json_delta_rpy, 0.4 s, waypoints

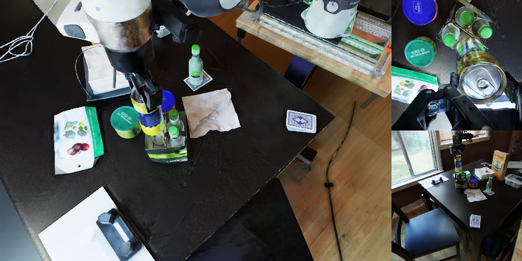R 716 -188 301, 3 -2 -100, 30 95 -1, 58. Camera 892 80 731, -37 -28 -89, -60 80 0

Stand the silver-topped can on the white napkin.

{"arm": {"position": {"x": -149.5, "y": 28.0, "z": 18.6}, "rotation": {"roll": 1.4, "pitch": 0.9, "yaw": -0.3}, "grip": 0.20}}
